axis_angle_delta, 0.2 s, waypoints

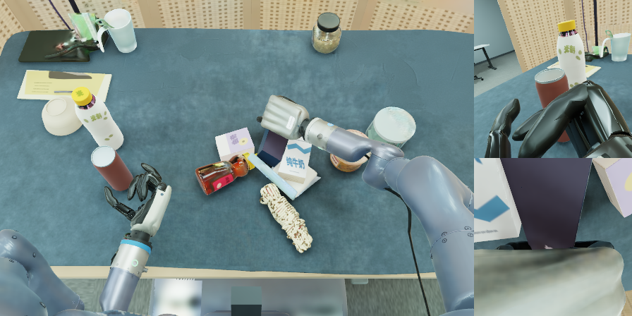R 534 -65 43, 34 -4 -94, 28 96 6, 49, tips -15 89 125, -25 131 142, -35 75 101, -46 77 80, -64 76 77. L 320 271 136, 64 76 -12, 73 -65 -21, 83, tips 5 74 140, 15 147 146, 28 73 101, 37 82 77, 52 86 66. Camera 16 -3 872, 44 5 -90, 6 -100 -2

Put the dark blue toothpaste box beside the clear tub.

right position: 0.2 -0.1 0.8; rotation: -0.69 -0.71 0.18 0.2; gripper: 0.0
left position: 0.0 0.0 0.0; rotation: 0.56 -0.54 -0.62 0.1; gripper: 8.8; thumb: 0.0 0.1 0.0; index: 0.0 -0.1 0.0; middle: 0.0 0.0 0.0
